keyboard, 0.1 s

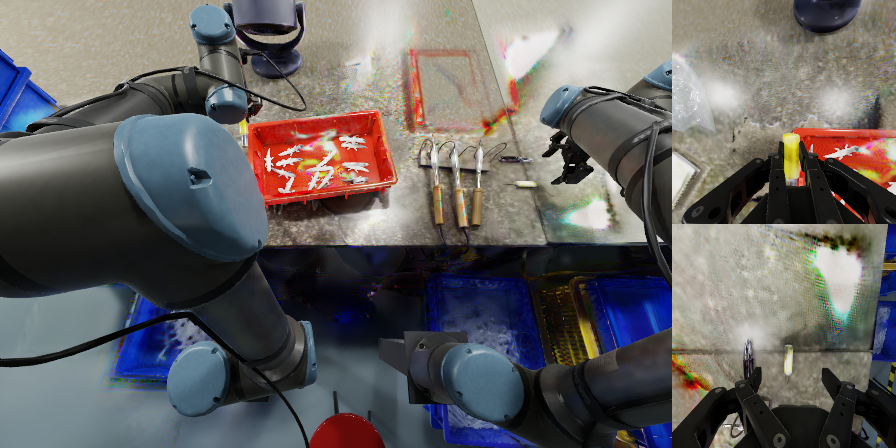R 617 664 432, 0 100 0, -1 0 -100, 88. L -278 613 581, -16 96 23, 98 12 16, 24. Camera 753, 0 93 37, 100 0 0

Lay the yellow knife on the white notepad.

L> a43 f1 s12 k2 e2 l1 x24
